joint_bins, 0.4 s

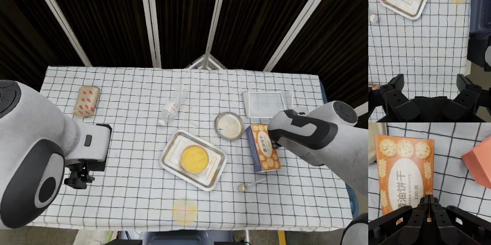R joints 7 15 -22 -139 22 151 -87, 467 -375 67, 1 8 -100, 15 -99 -8, 1. L joints -1 -41 -1 -154 -1 114 44, 331 241 304, 0 0 -100, -100 0 0, 85. Camera 226 23 843, 39 -3 -92, 3 -100 4

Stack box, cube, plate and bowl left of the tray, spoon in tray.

117 132 132 135 138 119 112 0 128 128 128 128 128 128 128 255
